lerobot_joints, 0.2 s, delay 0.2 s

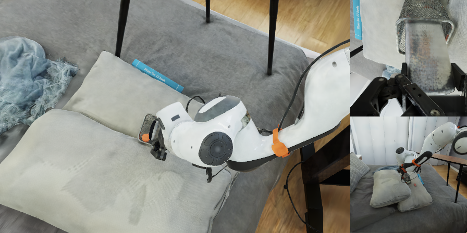R joints 28 52 -16 -78 -34 141 52, 800 133 -153, 43 -43 -79, 22 90 -37, 61. Camera 716 499 682, 3 -45 -89, -100 -8 0
{"j1.pos": 27.6, "j2.pos": 51.8, "j3.pos": -15.8, "j4.pos": -78.2, "j5.pos": -34.1, "j6.pos": 141.1, "j7.pos": 52.4, "grip.pos": 70}

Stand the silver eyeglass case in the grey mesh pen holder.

{"j1.pos": 27.7, "j2.pos": 55.0, "j3.pos": -18.1, "j4.pos": -80.1, "j5.pos": -36.6, "j6.pos": 147.8, "j7.pos": 57.4, "grip.pos": 24}
